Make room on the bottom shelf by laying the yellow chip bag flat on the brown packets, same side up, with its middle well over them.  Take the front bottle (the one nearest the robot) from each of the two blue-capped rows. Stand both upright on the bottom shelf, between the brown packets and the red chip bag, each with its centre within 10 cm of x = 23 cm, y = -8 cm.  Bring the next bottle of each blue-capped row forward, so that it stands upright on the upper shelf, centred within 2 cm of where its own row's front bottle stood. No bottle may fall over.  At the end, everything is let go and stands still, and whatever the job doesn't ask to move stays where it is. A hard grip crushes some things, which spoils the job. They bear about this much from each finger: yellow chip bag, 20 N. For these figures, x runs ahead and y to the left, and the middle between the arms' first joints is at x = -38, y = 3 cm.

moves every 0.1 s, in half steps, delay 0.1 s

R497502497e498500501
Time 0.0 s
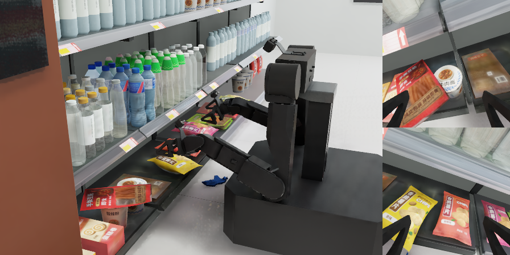C520 R516666753412535533523469592100e632675733 L475669641413539530543532585099e576675581

R489506489501496497500e491500505
R478514470500492496500e483498511
R465520458500490494500e470498518
R456530446502486489500e461496521
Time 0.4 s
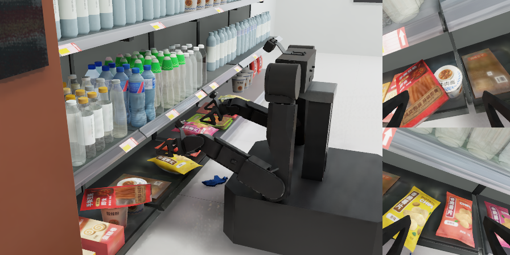C520 R514667749412536531521470593100e630675734 L475669641413539530543532585099e576675581

R452538435504484488500e454494526
R451542427506484487500e449492528
R453552417510480481500e444488532
R457558416514478480500e439484536
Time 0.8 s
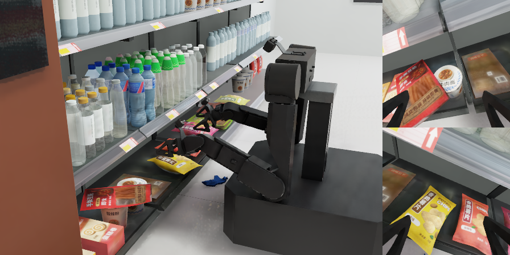C520 R505673735412542522509469595100e620674737 L475669641413539530543532585099e576675581

R464562415517478478500e435482538
R473570418521480477500e434478536
R481572422524480478500e431474533
R491578431530478478500e431472533
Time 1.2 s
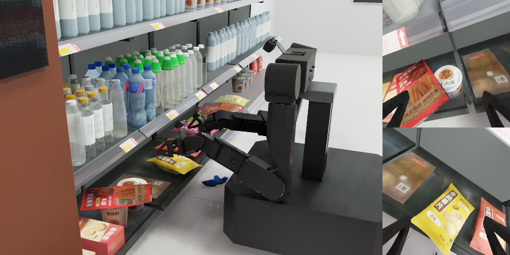C520 R498683716416552515492460591100e607671743 L475669641413539530543532585099e576675581

R501582446535480478500e433468532
R507584463537482479500e432466530
R514584480542484482500e434462529
R517580500543486484500e437462526
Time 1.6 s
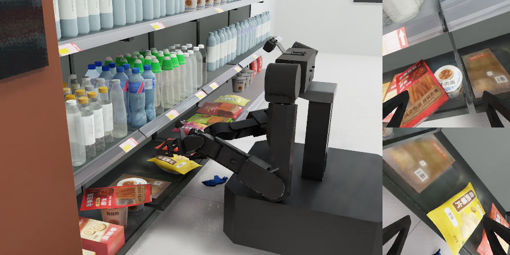C520 R498696703421559516475445580100e593665747 L475669641413539530543532585099e576675581

R521578516546486485500e443460524
R522572535547488489500e448460522
R520564548546490491500e452460520
R519556561545492494500e458462520
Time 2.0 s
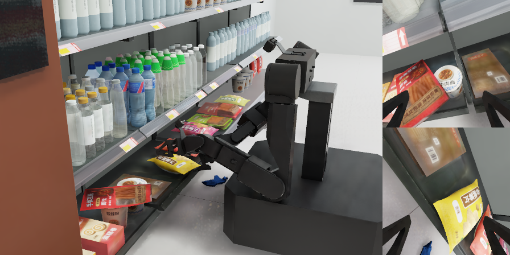C520 R501708703424560526464428560100e582658750 L475669641413539530543532585099e576675581

R516546569543492494500e464464518
R513536572539492496500e468466517
R511528573536494499500e473470514
R509520567532496501500e479474512
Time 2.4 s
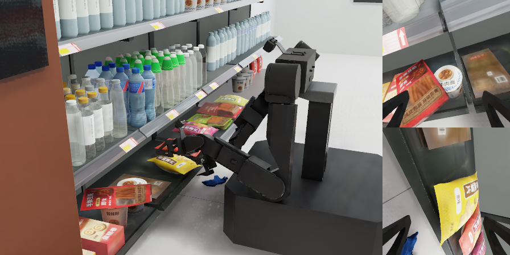C520 R504716711424554536460417539100e574652752 L475669641413539530543532585099e576675581

R506516560528496500500e485480510
R504512550522496500500e489484511
R501506542515500501500e495488508
R501504532508500499500e499492509
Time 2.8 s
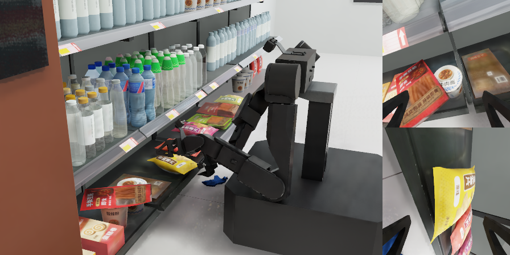C520 R505718718423548542459412526100e570649752 L475669641413539530543532585099e576675581

R500502522
R502502521
R502502521
R503504520
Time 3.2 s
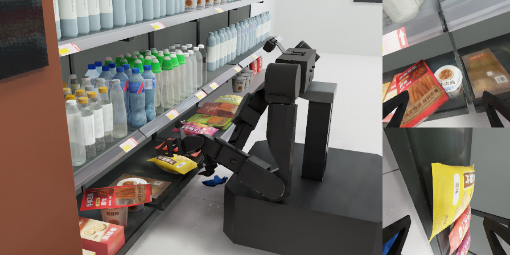C520 R505718719423548542459412525100e570649753 L475669641413539530543532585099e576675581

R502502516
R499502509
hold
hold
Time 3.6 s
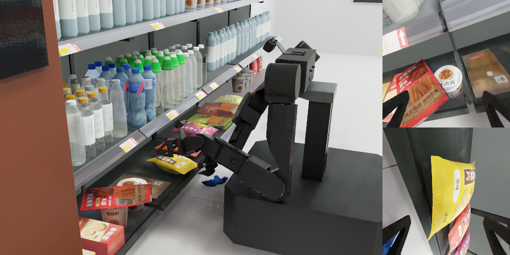C520 R505718722423547543459412524100e570648754 L475669641413539530543532585099e576675581

hold
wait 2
R488510509500502500495
R475518518500502500495
R468518523501504502495
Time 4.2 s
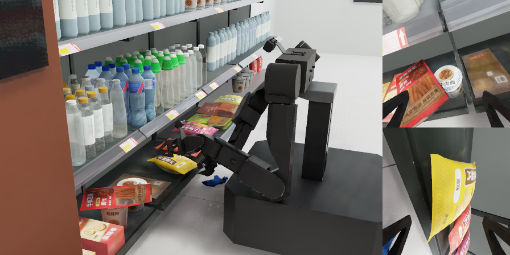C520 R504720724423547543459412523096e570648753 L475669641413539530543532585099e576675581

R464512514501502502495
R462508502498500501495
R460504502496500501495
R458496507497502503495
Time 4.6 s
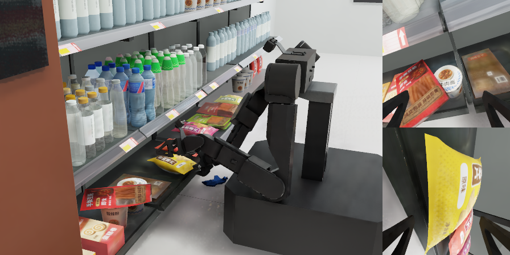C520 R499724729424547544458412523089e569648752 L475669641413539530543532585099e576675581

R459494509499502503495
R461504504499502503495
R464510501
R474510495
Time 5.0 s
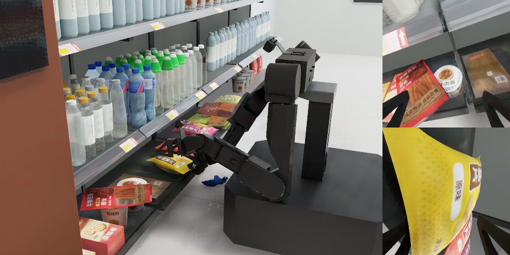C520 R493724733423546544459411522082e567648751 L475669641413539530543532585099e576675581

R481510494
R483510496
R485510493
R486508490
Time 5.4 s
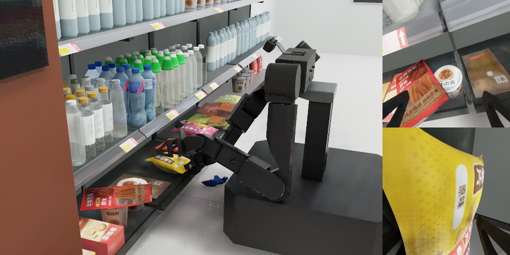C520 R490726736423546545460411522081e566648748 L475669641413539530543532585099e576675581

R485506489
R487504488
R488504485
R487504488
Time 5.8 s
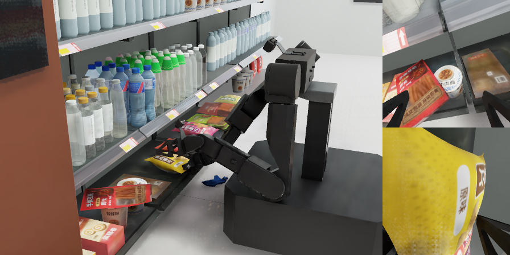C520 R488727737423546545460411522081e565649747 L475669641413539530543532585099e576675581

R489504487496500500495
R500500500500500500495
R500500500500500500495
R500500494498498501495
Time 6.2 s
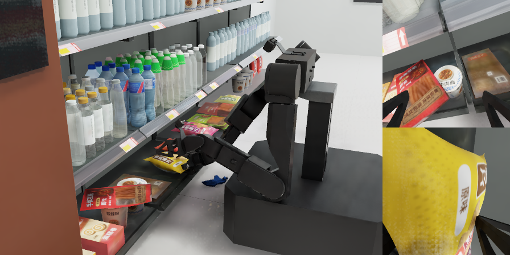C520 R487727737424546545460411523077e565649747 L475669641413539530543532585099e576675581

R499500492498498501495
R500500494500500500495
R500500494500500500495
R499500492500498500495
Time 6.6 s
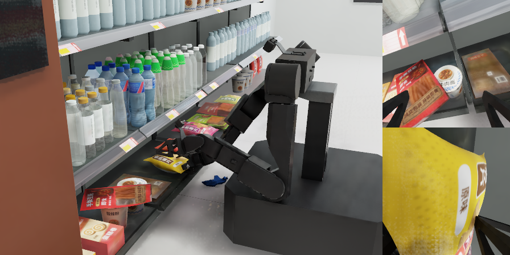C520 R487727737423546545460411523074e565649747 L475669641413539530543532585099e576675581

R499498492498498501508
R500498494
R500500496
hold
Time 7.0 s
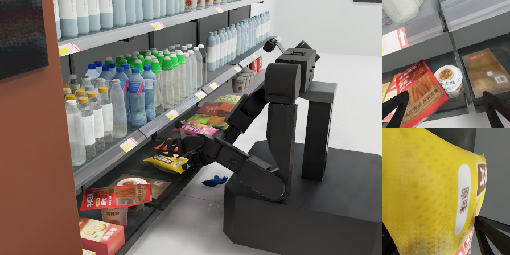C520 R487727737423546545460411523074e565648747 L475669641413539530543532585099e575675581

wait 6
R499474498 L502478510503500501500
R499474498e499484520 L502478510e487498499
R494452500 L500454523508500505500
R492464507e496478523 L502464523506502504491e478496498
R489450494 L503432535511502506491
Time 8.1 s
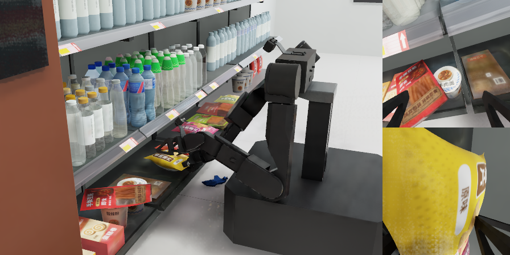C520 R487722736424547544460412524074e565646750 L475666642412538529541530586097e574675582

R493470494e495482515 L505448530506502504494e471498507
R487450483501494502500 L502414540512502510500
R471464458502488499500 L508398555514502508493
R451472427501480502500 L507366568519500512493
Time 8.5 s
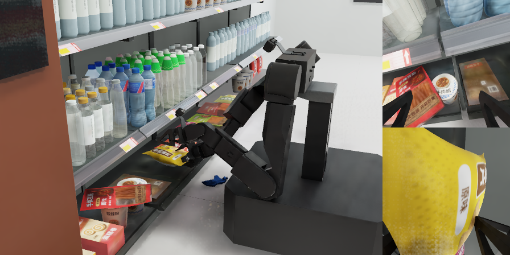C520 R486716734423547544459412522074e563643752 L475657648412537530541526587088e567675586

R437488398501476502500 L511350579525500516488
R431496374501472502500 L514358576525502514492
R427496382501474502500 L514366572523502510488
R427494399503478503500 L512364570521500511493
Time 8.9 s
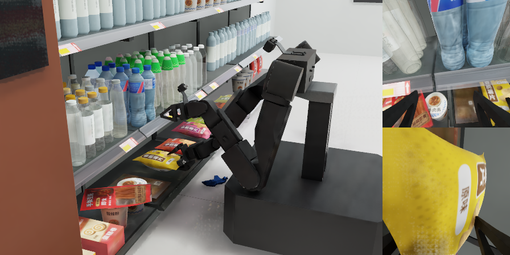C520 R476714713417547528456412516074e556642743 L476633660410528533538517591072e556675603

R428494406505480502500 L514362570521500511489
R428496401504478500500 L514364572523502510493
R438500415504482500500 L511370569521502511489e422444594
R445504435505488502500 L507380568521502509493e420436582
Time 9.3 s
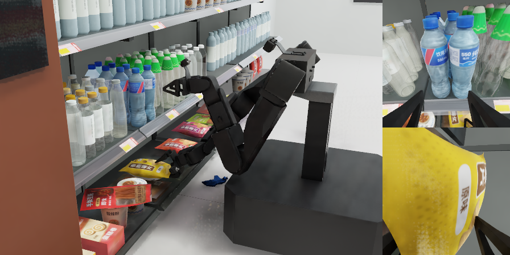C520 R464714692413547513454412508074e549642727 L477608673408519534536507593058e542669624

R467526474504496500500 L477416562512500508493
R485544501 L452454565507502502500
R503544514503506497500 L441494548e455464506
R507526512503506497500 L444508534e456470485
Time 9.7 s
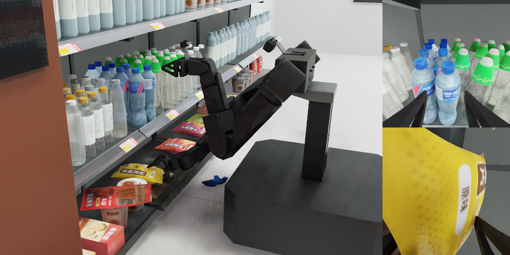C520 R458717685411545509455411505074e546642714 L473592683407510536536499593050e531659635

R498504505 L463508516494498500500
R496498500 L481512505495498498500
R496498500 L495506504
R497498497 L496502501
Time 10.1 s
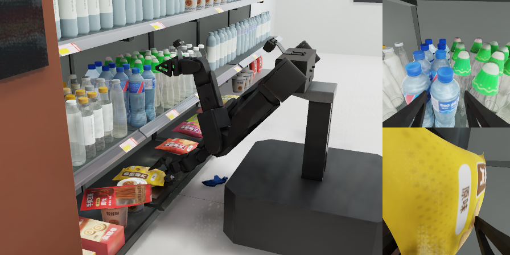C520 R459719686412546510454411505074e547644712 L468593686407512536536499593050e526656634

R497498497 L496502501
R497498497 L496502501
L496502501
hold
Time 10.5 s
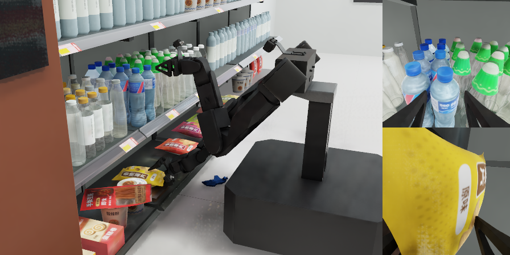C520 R458719686412546511454411505074e546644711 L468593686407512536536499593050e526656634

hold
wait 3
L481502507
L464504514
L448508515
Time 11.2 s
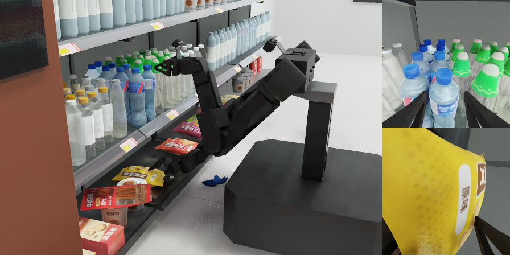C520 R458719686412546511454411505074e546643711 L466593687408511536537500593050e525655633

L441510514e464472479
L444510511e460470474
L450506508493496503500
R500500500500500500514 L477506513497500499460
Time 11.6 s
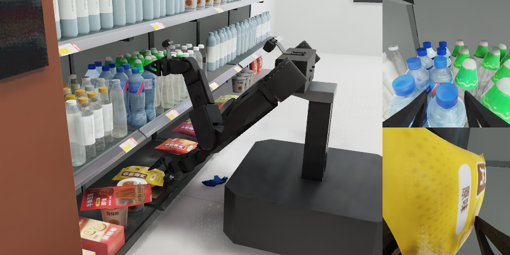C520 R458719686412546511454411505074e546643711 L456594690407511535535500593050e520651631

R500500500500500500514 L492508507499500498460
R500500500500500500509 L501500504502502499464
L503502503502502499471
L503502501502500499472
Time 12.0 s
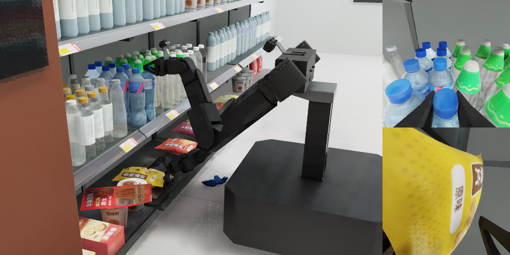C520 R458719686412546511454411505087e546643712 L454594691407512535535500593029e518650631

L503502501500500500472
hold
R526488496 L503482501
R554474495 L503462501
R580462485496492500500 L501446502e464458501
R591458487497492499500 L503432501e459452499
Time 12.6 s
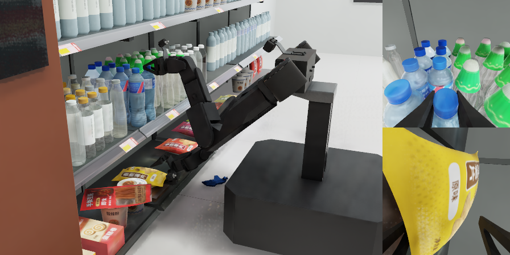C520 R464716686412546514455411505087e547643719 L453594691408515535535500594028e517648631

R594460500492494501500 L532436494502502510490
R593464520485498501500 L555452481504500509490
R592480578483506500500 L595464468504500509490
R589490616481512501500 L623464464506502511490
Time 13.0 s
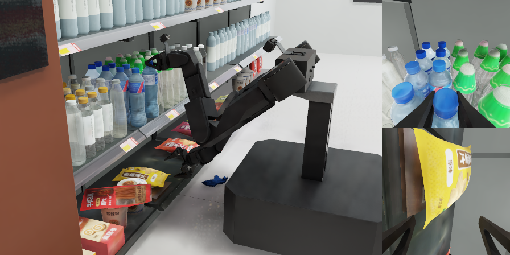C520 R479708689412545512456411510087e553641738 L458590690408519534534501594028e514645631

R590496635481516501500 L626470471509506514490
R593496627481516501500 L617480481509508514490
R594496618478514500500 L587522514507514508490
R591492620477514502500 L566552543509520507490
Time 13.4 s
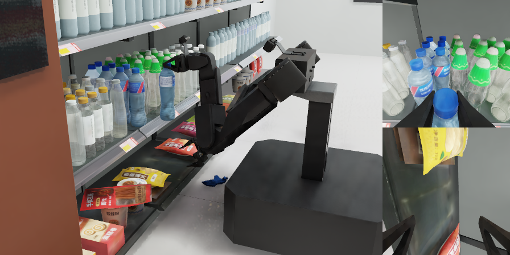C520 R494706715412544516460412525087e567639760 L476591686407516534535502594028e520651629

R591494628478518500500 L553588566505522502490
R592496630480520499500 L549606571503522501490
R591492628479518502500 L543612578502524499490
R591490628479518502500 L539616579502522499490
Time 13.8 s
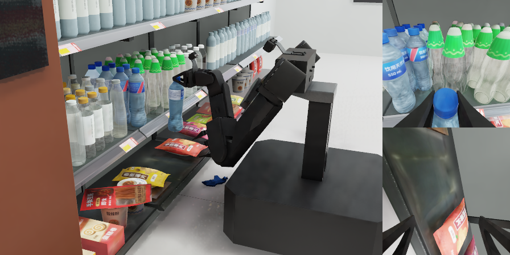C520 R509705740413545518465416542087e586635775 L485610698413513548548501588028e533663626

R589492627483518500500 L537616576500520500490e545530477
R585490622484518502500 L537616574500520500490e535522478
R567490592485514501500 L535614574497522503490
R555492571491510499500 L527618567498518501490
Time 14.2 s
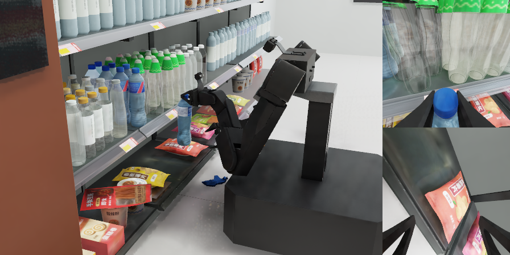C520 R523704763414546522472422556087e602628785 L493634714422512562562499579028e543670623

R529494532494504500500 L526622569496518501490
R516496509 L530618574498520501490
R510500498 L510606577498518501490
R510498498 L492588586500514500490
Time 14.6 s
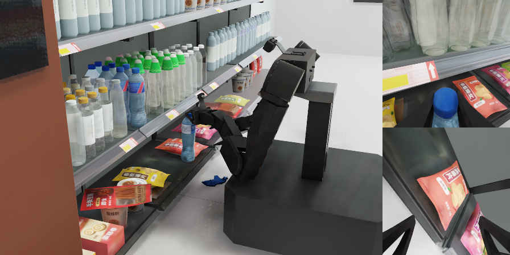C520 R527703770415546523474423559087e607625788 L497660727431513571572501570028e547672622

R510498498 L464548591503508501490
R510500498 L441512591505504502490e445454581
R510500503 L436482574507500506490e442452571
R507500506 L446476559504500509490
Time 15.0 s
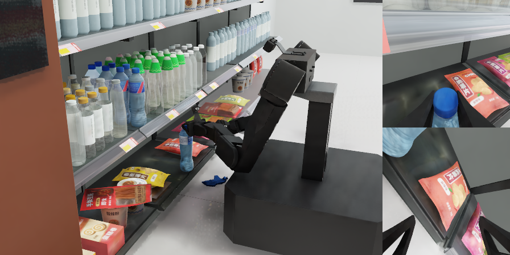C520 R528703769415547523474424559087e608625788 L491676740435516574575499566028e544669631

R503498503 L478490538504502505490
L500500528
L503500518507502502490
L504508516e490488512
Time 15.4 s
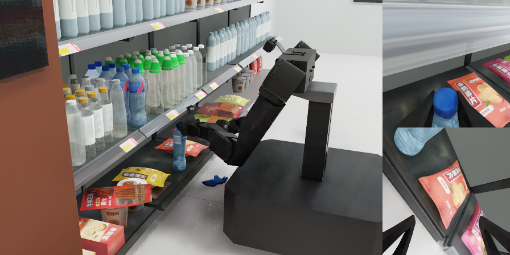C520 R528703770415547523474424560087e608624788 L485678745434513574575501566028e539664637

L502508512e489490511
L507506512496504501490
L503504503
L505506502
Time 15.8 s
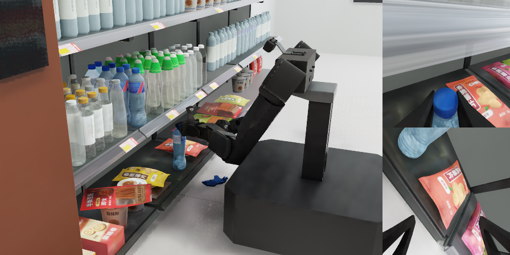C520 R529703770415547523474424560087e609625788 L485678746434511575575499566028e538663638

L505506502
L505504502
L503504503
L503504503
L503504503
L503504503
L503502501
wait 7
L501502502500500500528
L503502501500500500528
L501502502500500500526
L498490501503500501507
L498490501
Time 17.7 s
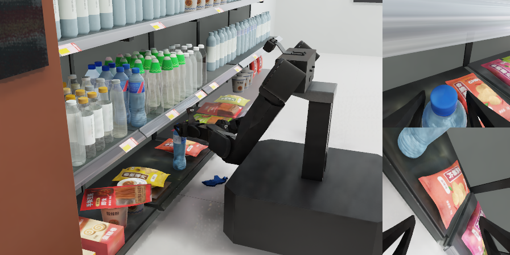C520 R529703770415547523474424560087e609624788 L485679746435513575575500566055e538663638

L498490501
L498490501
L516488479
L534488459
L556476427
L557472401501498502500
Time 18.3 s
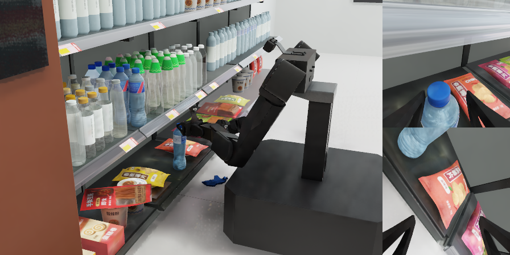C520 R529703770415547523474424560087e609624788 L490678743435513575575499566055e540666634

L527432396503492503500
L504396409506488504500
L478364414507486508500
L473362412507486506500e467486446
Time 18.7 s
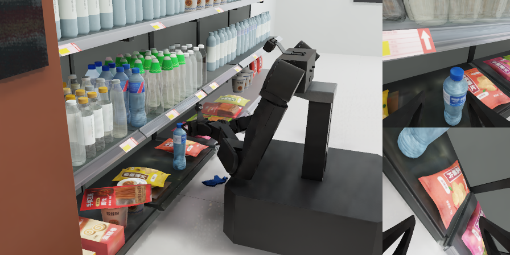C520 R529703770415547523474424560087e609624788 L495669725430516570571500571055e543670619

L462364405507484506500
L460360406505484509500
L464360407505484509500
L466364406505484509500
